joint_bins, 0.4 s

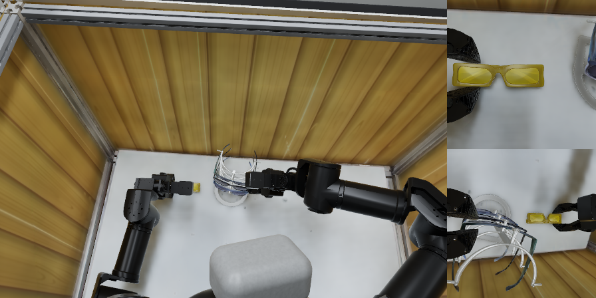R joints -88 -47 100 -119 -47 44 14, 457 -34 181, 30 47 -83, 95 -3 32, 14. L joints -11 21 -10 -93 -61 7 -73, 499 249 23, 35 -16 -92, -93 4 -36, 34. Camera 41 60 1270, 45 -1 -89, 2 -100 1

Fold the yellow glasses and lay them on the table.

131 132 129 133 129 126 127 41 125 127 127 132 128 127 129 64
